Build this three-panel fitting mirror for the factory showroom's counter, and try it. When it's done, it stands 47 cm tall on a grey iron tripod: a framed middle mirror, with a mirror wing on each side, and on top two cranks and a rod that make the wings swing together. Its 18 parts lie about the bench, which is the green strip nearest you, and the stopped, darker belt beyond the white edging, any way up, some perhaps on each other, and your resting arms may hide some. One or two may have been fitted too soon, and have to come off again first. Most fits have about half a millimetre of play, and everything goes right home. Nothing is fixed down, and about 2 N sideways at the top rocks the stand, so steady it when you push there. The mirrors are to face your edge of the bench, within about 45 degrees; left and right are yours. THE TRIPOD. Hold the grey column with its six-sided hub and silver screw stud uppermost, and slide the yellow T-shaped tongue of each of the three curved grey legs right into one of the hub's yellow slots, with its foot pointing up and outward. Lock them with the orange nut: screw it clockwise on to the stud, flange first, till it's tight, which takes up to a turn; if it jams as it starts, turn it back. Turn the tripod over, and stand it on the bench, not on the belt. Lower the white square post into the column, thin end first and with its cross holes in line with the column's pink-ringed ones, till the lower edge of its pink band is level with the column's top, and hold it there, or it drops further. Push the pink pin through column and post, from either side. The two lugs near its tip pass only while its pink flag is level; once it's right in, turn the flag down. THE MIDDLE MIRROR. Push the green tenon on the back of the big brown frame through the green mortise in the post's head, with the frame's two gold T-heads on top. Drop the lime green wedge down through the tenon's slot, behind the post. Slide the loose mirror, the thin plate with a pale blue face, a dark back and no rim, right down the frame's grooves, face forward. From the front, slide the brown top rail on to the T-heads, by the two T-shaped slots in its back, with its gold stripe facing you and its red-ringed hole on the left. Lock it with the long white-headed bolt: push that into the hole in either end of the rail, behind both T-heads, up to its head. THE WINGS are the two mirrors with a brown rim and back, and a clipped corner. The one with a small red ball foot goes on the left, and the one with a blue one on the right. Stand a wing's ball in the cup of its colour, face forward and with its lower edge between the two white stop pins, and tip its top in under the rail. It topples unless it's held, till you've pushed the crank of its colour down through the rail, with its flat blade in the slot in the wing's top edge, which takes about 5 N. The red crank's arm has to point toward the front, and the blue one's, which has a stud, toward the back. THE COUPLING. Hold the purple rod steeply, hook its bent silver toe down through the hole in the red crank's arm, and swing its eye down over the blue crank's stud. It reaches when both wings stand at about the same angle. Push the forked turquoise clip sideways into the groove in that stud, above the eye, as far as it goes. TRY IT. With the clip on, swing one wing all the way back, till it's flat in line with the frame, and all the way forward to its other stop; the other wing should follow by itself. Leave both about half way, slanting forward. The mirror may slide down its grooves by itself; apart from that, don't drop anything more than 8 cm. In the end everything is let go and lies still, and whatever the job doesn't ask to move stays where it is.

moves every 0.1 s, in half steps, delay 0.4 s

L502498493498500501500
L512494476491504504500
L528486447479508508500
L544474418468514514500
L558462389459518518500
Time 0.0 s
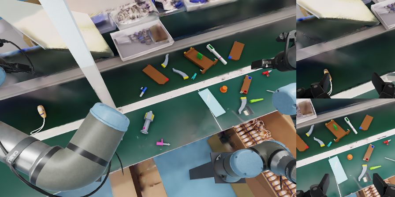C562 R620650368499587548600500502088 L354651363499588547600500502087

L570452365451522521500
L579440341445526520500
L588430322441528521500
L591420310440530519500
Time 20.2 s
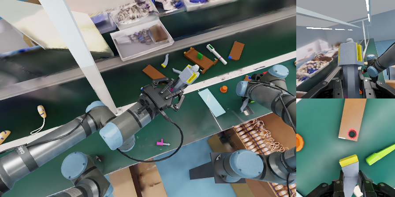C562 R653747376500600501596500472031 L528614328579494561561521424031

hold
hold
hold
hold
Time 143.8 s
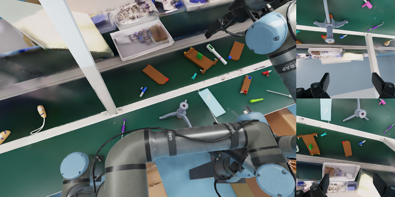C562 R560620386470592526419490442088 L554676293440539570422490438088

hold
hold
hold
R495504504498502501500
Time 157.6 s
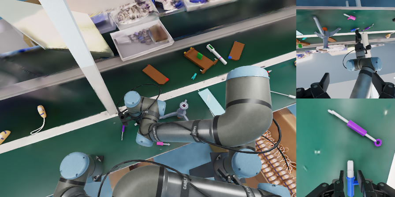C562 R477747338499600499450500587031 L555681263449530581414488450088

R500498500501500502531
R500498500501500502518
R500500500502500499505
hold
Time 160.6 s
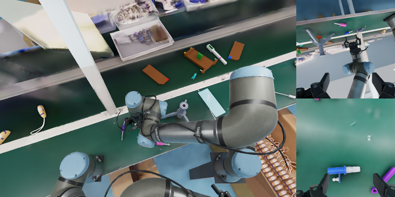C562 R478746338500600500426500433088 L551693250448523582415478452088

R500498500500378500500
R500498500501376502500
R498496501501376502500
R498498501501376502500
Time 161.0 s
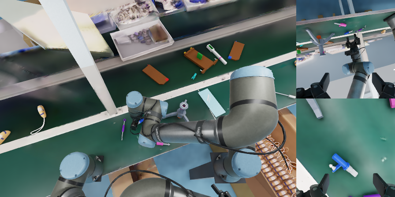C562 R478746338499600500494500400088 L551693250448523582415478452088

R498498501503378500500
R498498501502378499500
R500500500500378500500
R500498500500376500500
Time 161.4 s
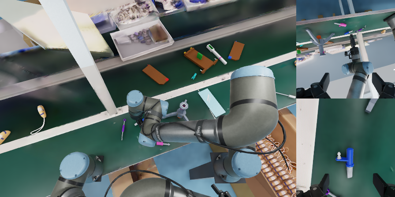C562 R478746338499600500566501425088 L551693250448523582415478452088

R501500502501376502500
R498498501501376502500
R498498501501378502500
R498498501500378500500
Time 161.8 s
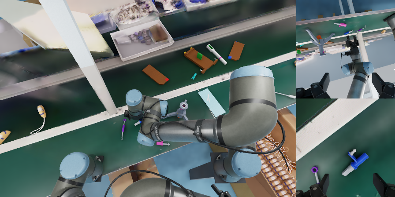C562 R478746338499600500600501493088 L551693250448523582415478452088

R500500500500422500500
R498500501500466500500
hold
hold
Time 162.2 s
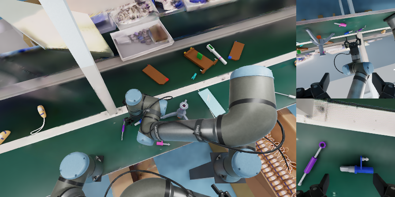C562 R478746338499600500577501564088 L551693250448523582415478452088

R510496490500494500500
R536488461498480501500
R576476425497460502500
R611472394492444503500
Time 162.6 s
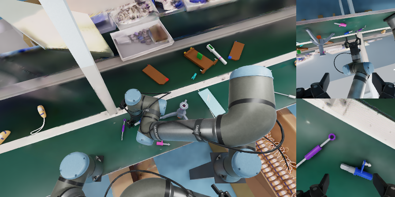C562 R478746338499600499566501575088 L551693250448523582415478452088

R639476381491434504500
R651488385491432504500
R647496400492436506500
R622504423494448505500
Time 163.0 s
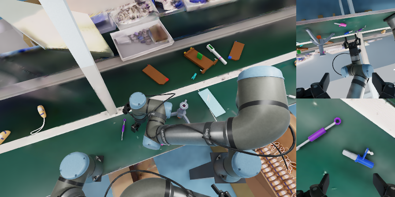C562 R489743328499600497550503587088 L551693250448523582415478452088

R581506451495466504500
R536504478498484501500
R508500494
hold
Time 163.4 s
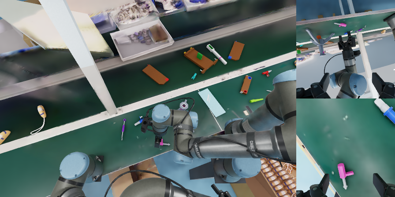C562 R515742309499600492512509599088 L551693250448523582415478452088

hold
hold
R500510497508500497460
R501522494516500495460
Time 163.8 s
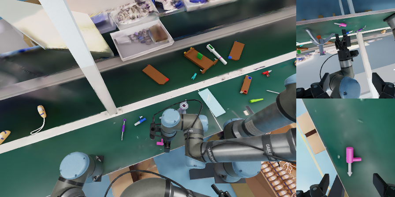C562 R520743306499600491505509599088 L551693250448523582415478452088

R502528493518498494460
R502528496510498497460
R502528499503500498476
R500530500502502499483
R500526500
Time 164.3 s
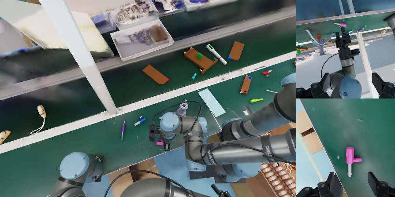C562 R520746306501600498505502600054 L551693250448523582415478452088

R501524502
R503522500
R503514500500500500470
R502506499500500500470
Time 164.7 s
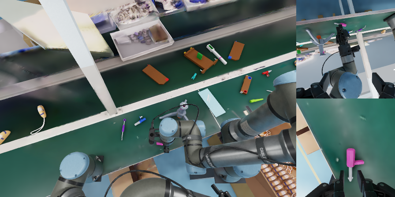C562 R520750305502600500505500600030 L551693250448523582415478452088

R500500500500500500470
R500500500500500500486
R500500500500500500493
R500500500500500500493
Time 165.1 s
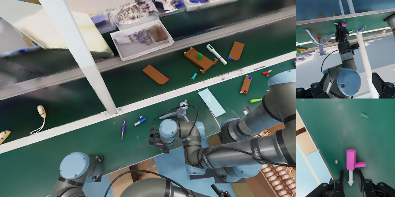C562 R520753305502600500505500600014 L551693250448523582415478452088

R500500500500500500493
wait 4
R500488500
R500476500
R500466500
R498466501
R498466501
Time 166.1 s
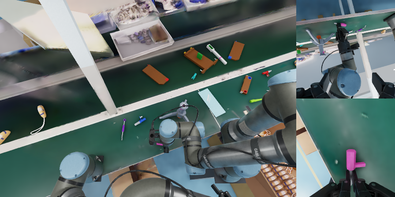C562 R521753305502600500505500600008 L551693250448523582415478452088

R498478501
R500490500
hold
hold
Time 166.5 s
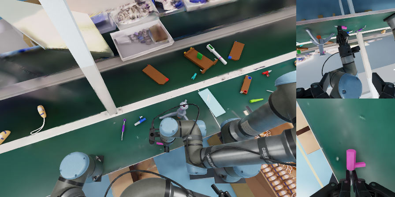C562 R520747305502600500505500600008 L551693250448523582415478452088

hold
R509496499497498500493
R528486494489496495493
R557470486480494493493
R584452476467492489493
R602434463460492492493
R615422454452492493493
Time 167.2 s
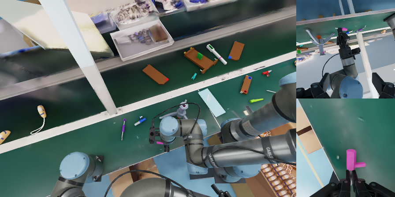C562 R522745305503600498504502600008 L551693250448523582415478452088

R615412444452494498493
R610412440451494501493
R596412438453498507493
R579422442459500508493
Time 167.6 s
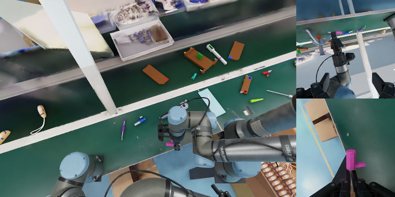C562 R539734299509597476500524597008 L551693250448523582415478452088

R556436452467502509493
R534460468480502507493
R514482485492500503493
R505496496
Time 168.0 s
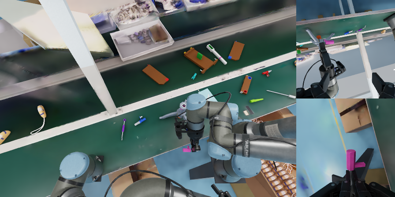C562 R557719289508586449497552586008 L551693250448523582415478452088

hold
hold
hold
L491498501499498496500
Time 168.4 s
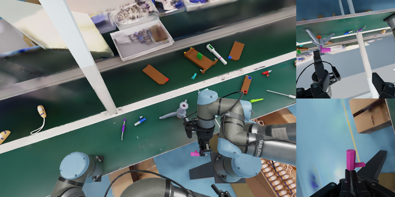C562 R561714285505581442496558581008 L551693250448523582415478452088

L472490506494492482500
L448482510489486468500
L433478514485482459500
L435484513485484459500
L451490508488488469500
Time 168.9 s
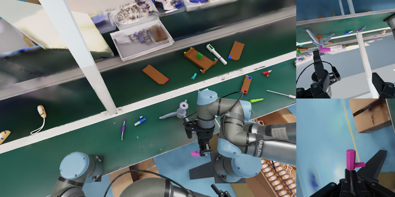C562 R561714285506581442496558581008 L549692250448526581415480451088

L475496503494494485500
L493500500
hold
hold
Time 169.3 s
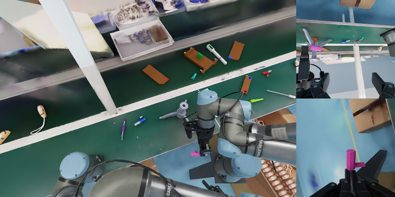C562 R561714285506581442496558581008 L538689252449545573417496444088

hold
L491506501499500506500
L464518499495496521500
L423532499489488540500
L379540494483480562500
L345538487478470578500
L320522473474460593500
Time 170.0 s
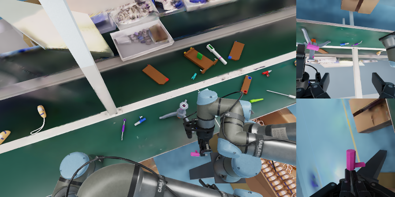C562 R561714285506581442496558581008 L535690252447545571418494443088

L309496459471448603500
L313462441470438611500
L332432422471426613500
L368408403477416611500
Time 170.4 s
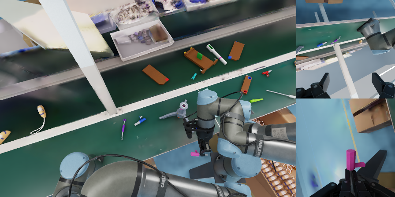C562 R561714285506581442496558581008 L510696250420523555441453434088

L412396389485408608500
L460396381495404605500
L504408380506404600500
L542432385520408592500
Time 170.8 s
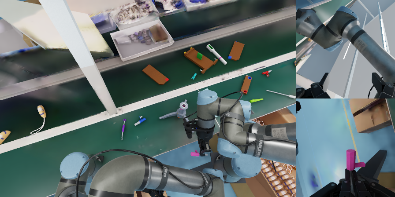C562 R561714285506581442496558581008 L478686237407466516516425436088

L565464393528416583500
L575494406537426575500
L573520420539438568500
L562536435541452559500
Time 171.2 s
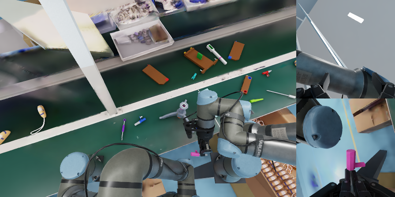C562 R561714285506581442496558581008 L476668216450419469586460469088

L548546447538466552500
L533546461532476541500
L522538472524484530500
L511526485515492517500
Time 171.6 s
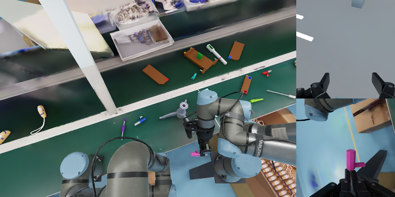C562 R561714285506581442496558581008 L488670200507421440600505505088

L505512494508498507500
L502504499
hold
hold
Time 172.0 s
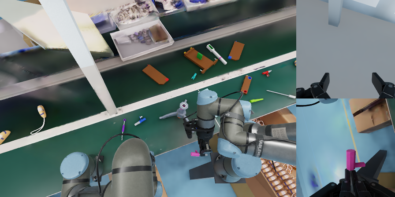C562 R561714285506581442496558581008 L493677194530435430595524518088

hold
L509500506500496503500
L536500526500486510500
L574502555501472519500
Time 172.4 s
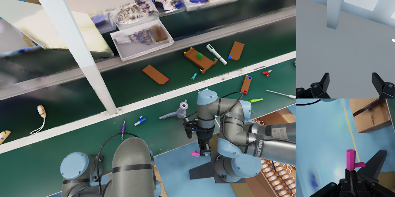C562 R561714285506581442496558581008 L493677194530436429595524519088

L614508588502458530500
L637518620504448539500
L649534654504442546500
L649550684503438552500
L636568703501438556500
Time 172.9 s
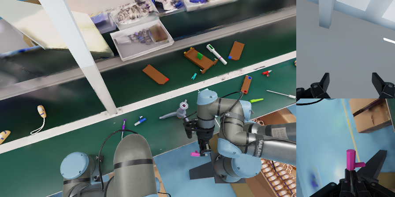C562 R561714285506581442496558581008 L504677202546441434589533532088

L612584715500440557500
L585596718498444556500
L555602705497450554500
L530598681494458549500
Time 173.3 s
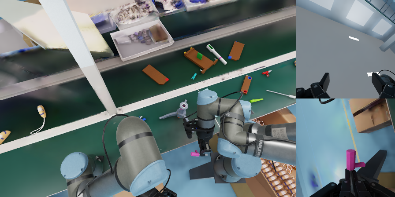C562 R561714285506581442496558581008 L531685232582463458557556561088

L510588649492466540500
L498570613492476530500
L495546568495486521500
L497520530497494510500
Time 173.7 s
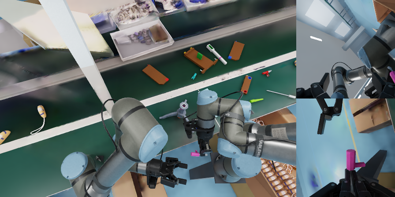C562 R561714285506581442496558581008 L543702270599494488513569571088

L499504506
hold
hold
hold
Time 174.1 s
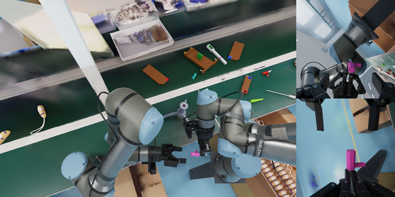C562 R561714285506581442496558581008 L543712285600508499495572569088

L510502503501502502460
L518502504501502502460
L525500504504502502460
L521498502503502500460
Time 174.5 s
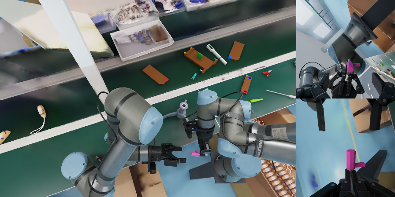C562 R561714285506581442496558581008 L542712285600508499495572569088

L520496503503502500475
L514498502503502500487
L514498499
L513500501
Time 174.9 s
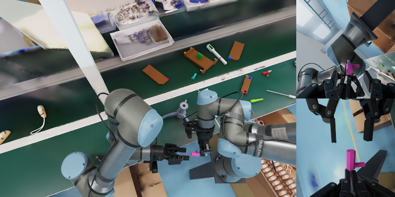C562 R561714285506581442496558581008 L546712285600510498495571570047

L514498499
L513500501
L512498499
L510500500
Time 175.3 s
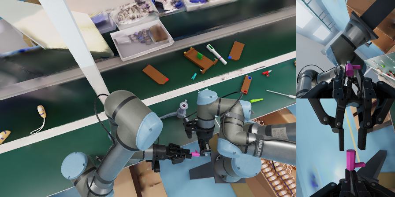C562 R561714285506581442496558581008 L548712285599510497495570571033

L508500501
L508500501
L508500501
L507500500
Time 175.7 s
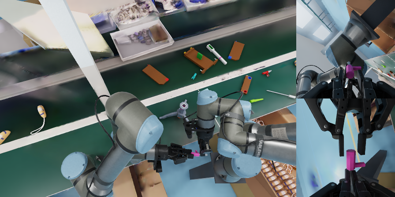C562 R561714285506581442496558581008 L550712285599510497495570571033

L506498501
L506498501
L507498500
L507500500
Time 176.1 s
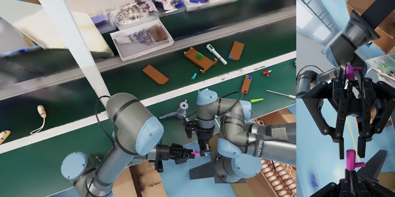C562 R561714285506581442496558581008 L552713285599510497495570571033

L507500500
L506498501
L506500501
L506500501
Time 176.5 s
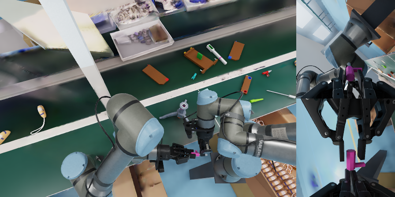C562 R561714285506581442496558581008 L553713285599510497495570571033

L506500501
L504500499
L502500499500500500467
L502500499500500500467
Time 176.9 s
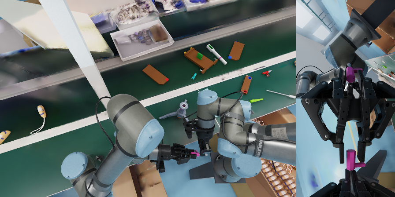C562 R561714285506581442496558581008 L554713285599510497495570571033

L500500500500500500468
L500500500500500500482
L500500500499500498482
L500500500499500498483
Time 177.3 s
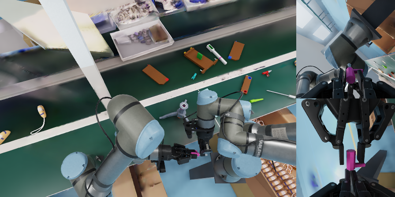C562 R561714285506581442496558581008 L554713285599510497495570571018

hold
hold
hold
hold
hold
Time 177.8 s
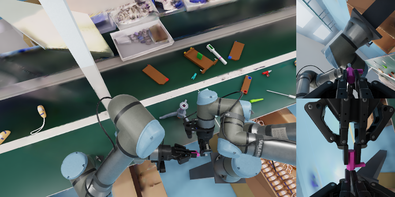C562 R561714285506581442496558581008 L554713285600509497495571571018

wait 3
R500500500498500501518
R500500500498500501518
R500500500500500500518
R502500499502500499508
hold
hold
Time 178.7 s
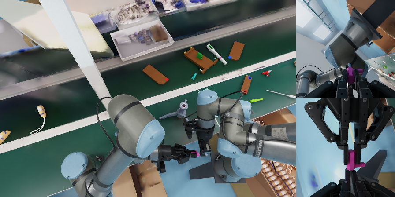C562 R561714285505581442496559581018 L554713285600509497495571571018

hold
hold
hold
hold
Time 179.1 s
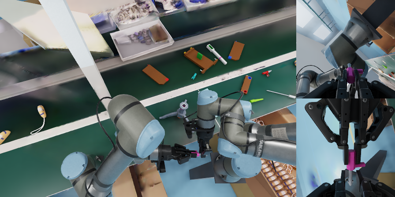C562 R561714285505581442496558581026 L554713285600509497495571571018

hold
R498490507
R498480514
R497472520
R498472521
R497480517
R498484514500500500540
R499488508500500500540
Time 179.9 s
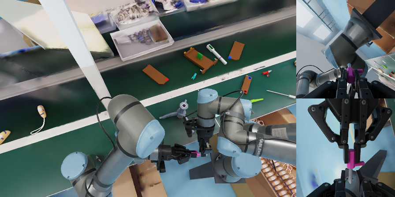C562 R561711286506581442496558581026 L554713285600509497495571571018

R498490507500500500540
R498496504500500500540
R500500503500500500536
R501498502500500500522
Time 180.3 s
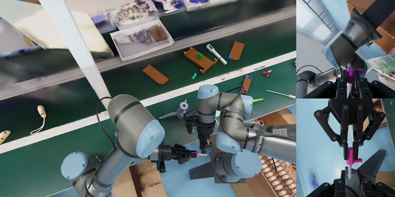C562 R561708289506581442496558581039 L554713285600509497495571571018

R500498500501500502510
hold
hold
hold
